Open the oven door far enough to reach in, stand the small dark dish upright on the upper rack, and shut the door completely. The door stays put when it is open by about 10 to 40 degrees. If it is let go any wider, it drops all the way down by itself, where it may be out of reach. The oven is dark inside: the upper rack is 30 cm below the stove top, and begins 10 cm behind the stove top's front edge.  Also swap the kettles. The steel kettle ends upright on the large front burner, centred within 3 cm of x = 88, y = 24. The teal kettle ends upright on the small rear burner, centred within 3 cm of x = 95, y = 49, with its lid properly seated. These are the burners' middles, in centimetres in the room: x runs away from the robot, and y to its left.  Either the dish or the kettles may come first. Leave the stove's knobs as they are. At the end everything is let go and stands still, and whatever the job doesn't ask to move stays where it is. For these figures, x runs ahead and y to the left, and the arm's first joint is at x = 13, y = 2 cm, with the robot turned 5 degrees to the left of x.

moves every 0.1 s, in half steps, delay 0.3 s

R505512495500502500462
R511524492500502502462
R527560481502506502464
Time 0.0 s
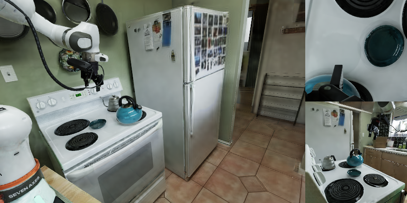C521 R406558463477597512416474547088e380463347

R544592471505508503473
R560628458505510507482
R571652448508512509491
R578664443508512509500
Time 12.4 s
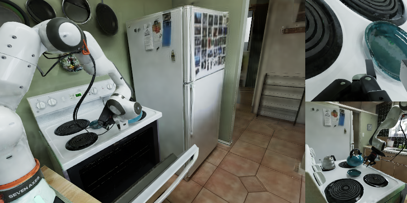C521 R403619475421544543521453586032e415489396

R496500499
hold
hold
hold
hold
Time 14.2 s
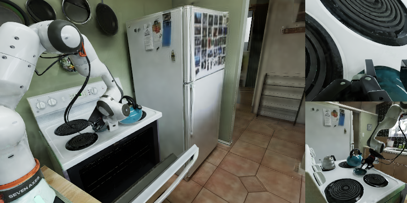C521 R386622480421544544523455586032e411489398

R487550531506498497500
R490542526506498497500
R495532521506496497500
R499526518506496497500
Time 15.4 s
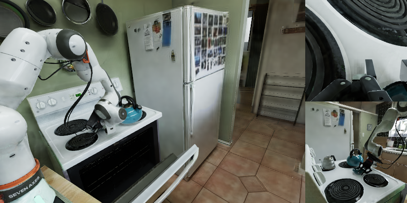C521 R380630484422544544522454586032e411495404

hold
hold
R501498496
R501484496
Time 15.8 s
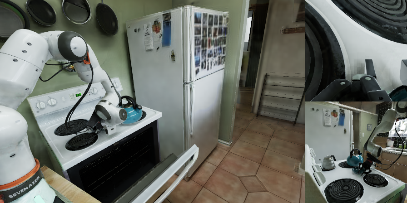C521 R381631484422544544521453586032e411496405

R503470493
R516446485
R527424477
R558424458
R584432440
R606448426495498505500
R617460422495500507500
R592470432495500507500
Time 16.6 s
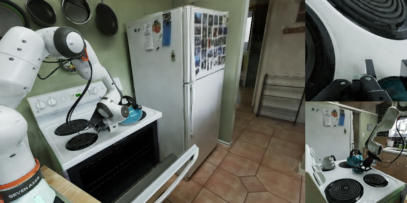C521 R387626484423545545520451585032e411493402

R563474449495498507500
R524476470495496507500
R497478484495494505500
R487478492495494505500
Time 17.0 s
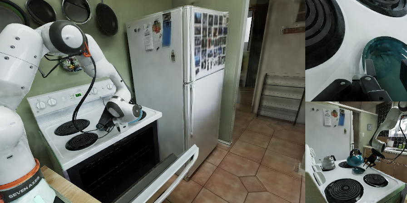C521 R405623475424545546522451584032e416491397

R485480494495494505500
R487480494495496505500
R489480494495496505500
R491480495497498505500
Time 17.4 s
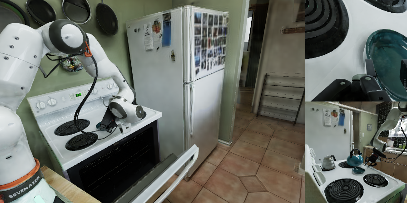C521 R408623472423545546522451584032e417491396

R495484497
R498488498
R499494496
R501498496
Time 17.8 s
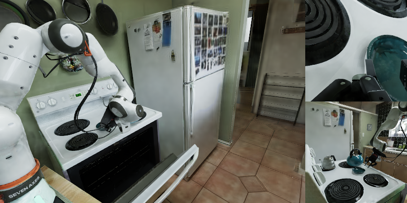C521 R407622472422544544521453586032e417490396

R499502494
R499502494
R497502496
hold
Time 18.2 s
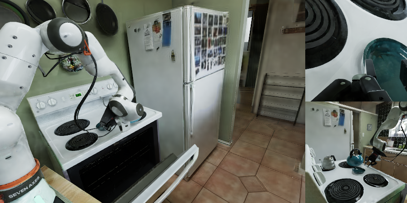C521 R407620472421544544522453586032e417490395

hold
hold
hold
hold
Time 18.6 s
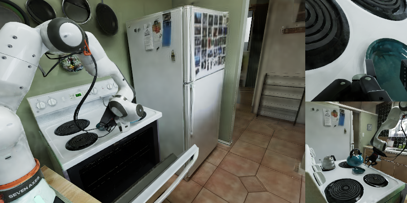C521 R407621472421544544522454586032e417490395

R488508504
R475516506
R461528510
R454542517
R459552525
R466562530
R475562530
R483560533
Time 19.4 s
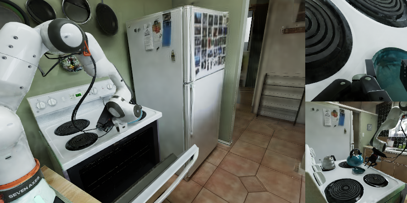C521 R401622472420543543522454586032e417490396

R495548531
R502538528
R508530523
R507526521
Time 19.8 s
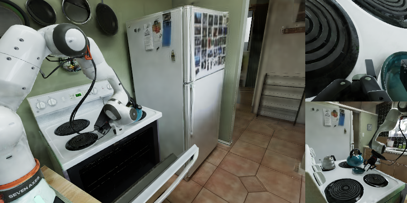C521 R396627474420543542521454586032e416493399

R505522515
R502516510
R501510504
hold
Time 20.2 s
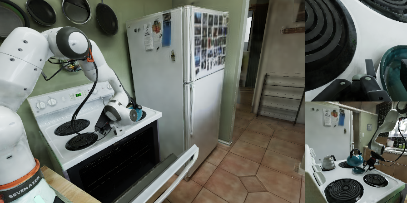C521 R396629476421543544522453586032e417495400

hold
hold
R501498496
R501498496
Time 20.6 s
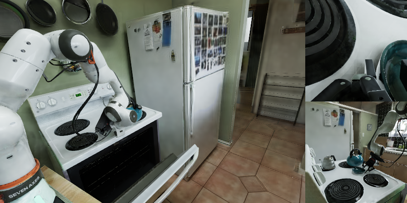C521 R396631477421543544522453586032e417497402

R501498496
hold
R501498496
hold
R501498496500498498468
R500498498500498498468
R498498498500498500470
R496496499500498500479
R496496499500498500488
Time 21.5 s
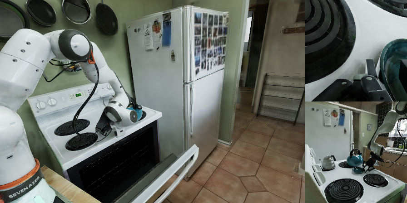C521 R397631477422544544522453586026e417497402

R496498499500498500491
R496496499500498500491
R496496499500498500491
R498496498
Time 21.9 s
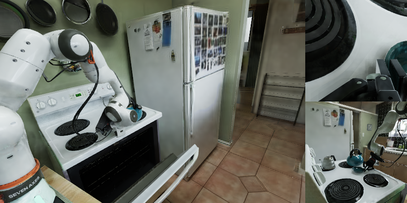C521 R397631477422544544522453586009e417497402

R498496498
hold
hold
hold
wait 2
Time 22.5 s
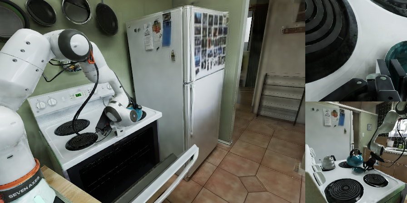C521 R397631477421544543521453586009e417497402

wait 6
R506488497
R507476495
R519450481
R529426467
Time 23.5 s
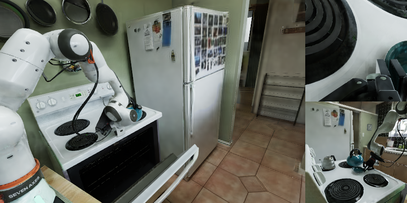C521 R396631477421544543520453586009e417496401

R540430433
R549440401
R557460363497500505491
R563476340
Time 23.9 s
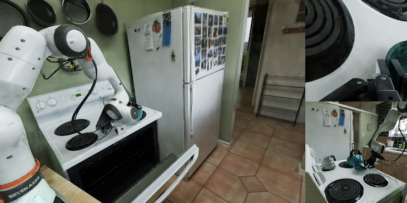C521 R399626475422545543520452586009e417492398

R566486329499498504491
R565488327
R564488332504496501491
R564486334
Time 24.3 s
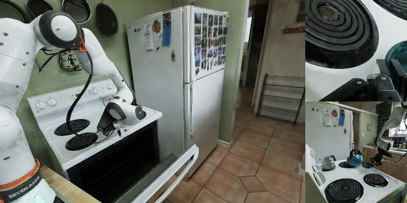C521 R409621455422546541519455587009e418486389

R563488340504496501491
R564492346
R556516371
R548540395504498499491
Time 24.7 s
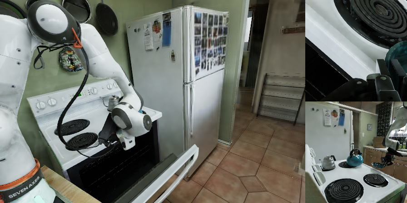C521 R418622431421547540519457588009e422483382

R532588434
R518632461504494501491
R503668491502494502491
R493692517503494504491
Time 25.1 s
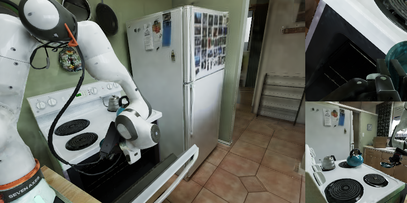C521 R427623407422547540519456588009e428484376

R475692545
R461684561
R453670570
R447660575
